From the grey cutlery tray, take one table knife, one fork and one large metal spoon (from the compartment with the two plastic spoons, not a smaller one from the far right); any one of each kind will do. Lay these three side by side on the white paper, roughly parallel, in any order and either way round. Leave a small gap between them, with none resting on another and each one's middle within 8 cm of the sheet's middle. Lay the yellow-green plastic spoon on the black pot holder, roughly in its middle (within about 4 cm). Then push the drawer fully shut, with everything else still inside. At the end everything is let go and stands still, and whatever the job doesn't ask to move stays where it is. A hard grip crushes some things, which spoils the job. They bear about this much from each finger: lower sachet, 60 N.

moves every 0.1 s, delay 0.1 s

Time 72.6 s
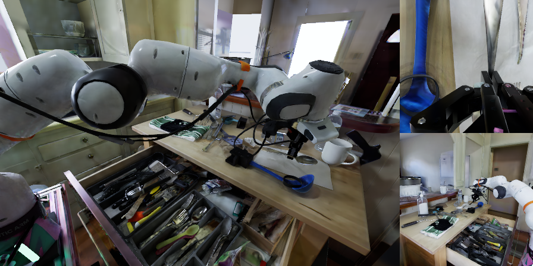C527 R588585377520592533554462575008e456521338

R511524507507500499493
R510521506507501499493
R510520505507501499493
R509517505507501499493
R508517504507501499493
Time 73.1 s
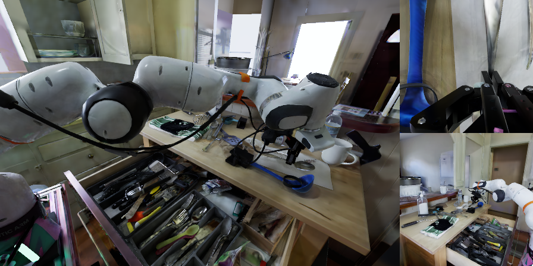C527 R589592378519592533554462575008e458528338

R507517503507501499493
R507517503507501499493
R508517503507501499493
R508515504507501498493
R508513503507501498514e503518495
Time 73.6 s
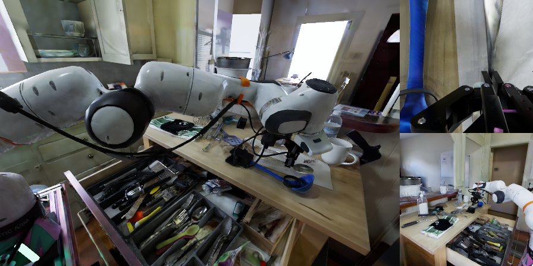C527 R589595379519593533555462575008e458531338

R508510503507501498513e503516495
R508509502506500498512e503515495
R507510502505499498500
R507511503504499498500
R507510500503499498500
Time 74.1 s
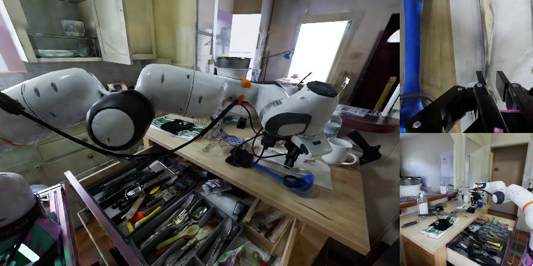C527 R590596380519591536556460573021e458532338

R506507499503499498500e502510496
R505503500502499498500e501504498
R502500499
hold
hold
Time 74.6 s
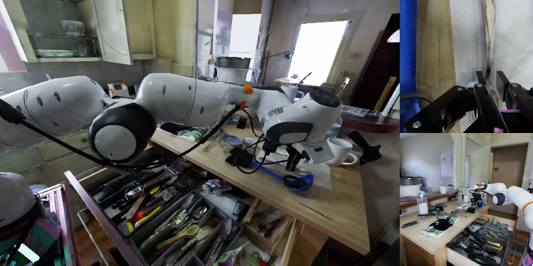C527 R592598379521589540554456572021e459536336

R498500501
R498500501
R498500501
R498500501
R498500501
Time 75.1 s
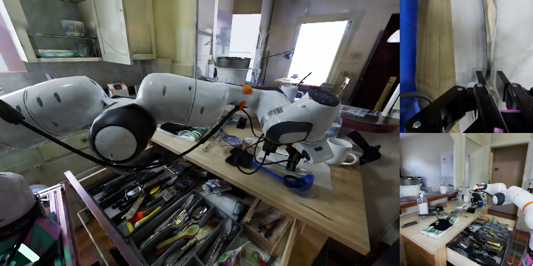C527 R592598379521590539553456573021e459536336

R498500500
R498500500
R498500500
R498500500
R498500500
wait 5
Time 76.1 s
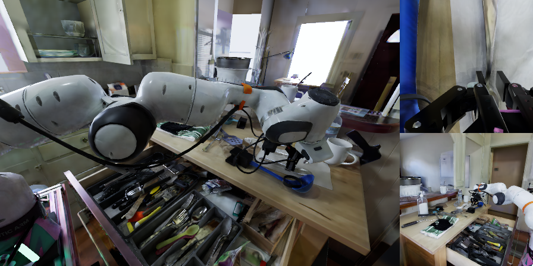C527 R591598380520590539554457572021e459535336

hold
hold
hold
hold
R499489495
R496478490
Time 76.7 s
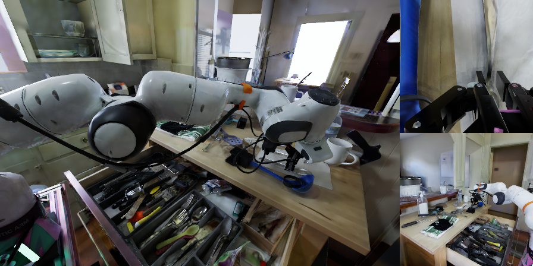C527 R591598379520590538554457572021e459533336

R489463483
R482451478500498501500
R470448474499494501500
R461449472498490502500
R452461473497487503500
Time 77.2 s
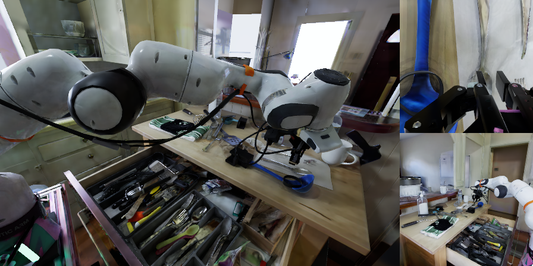C527 R589585373521591537554458573021e455518335

R446472476496485504500
R442480478495484505500
R440487480495483506500
R440491481495482505500
R441493482494481505500
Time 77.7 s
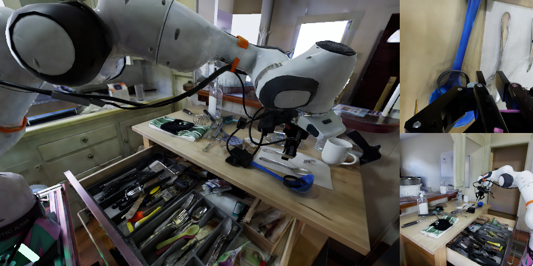C527 R573575365513593534544464582021e446498333

R442493483494481504500
R442493484494481504500
R443492485494481504500
R444492485494481504500
R445491485495481504500
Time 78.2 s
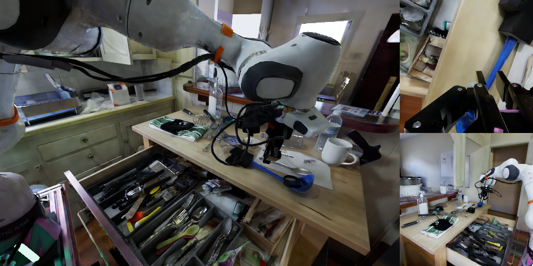C527 R554575359501596527528474592021e436485331

R447491484495481504500
R448492484495480503500
R449494484494480503500
R449495485494481503500
R450499485495481503500
